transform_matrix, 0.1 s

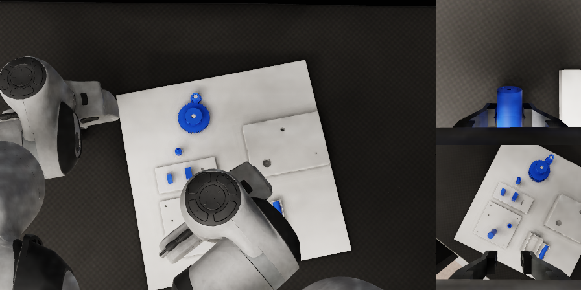R 364 37 129, -1 -1 -100, 61 -79 1, 30. L 551 315 38, 0 0 -100, 19 -98 0, 32. Camera 276 35 1121, 21 0 -98, 0 -100 0
right matrix: 0.792 0.610 -0.007 0.364 0.610 -0.792 -0.013 0.037 -0.014 0.006 -1.000 0.129; gripper: 0.030
left matrix: 0.983 0.185 0.002 0.551 0.185 -0.983 0.002 0.315 0.003 -0.001 -1.000 0.038; gripper: 0.032

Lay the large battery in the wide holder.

right matrix: 0.881 0.472 0.000 0.365 0.472 -0.881 -0.005 -0.063 -0.002 0.004 -1.000 0.142; gripper: 0.034
left matrix: 0.983 0.184 -0.004 0.510 0.184 -0.983 0.000 0.252 -0.004 -0.001 -1.000 0.079; gripper: 0.024
